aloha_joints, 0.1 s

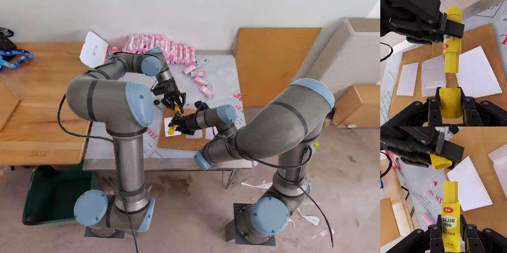R joints -45 -111 -137 21 115 75, 397 61 88, 16 73 -67, -28 -62 -74, 30. L joints -92 -122 -89 -93 65 -166, 497 39 67, -54 -38 -75, 1 89 -46, 29. Camera -140 -20 1037, 50 0 -87, 4 -100 2
[-1.610, -2.125, -1.552, -1.624, 1.132, -2.903, 0.33, -0.786, -1.936, -2.387, 0.375, 2.013, 1.310, 0.34]

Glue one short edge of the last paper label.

[-1.601, -2.114, -1.568, -1.603, 1.098, -2.882, 0.00, -0.798, -1.938, -2.399, 0.391, 2.020, 1.232, 0.00]
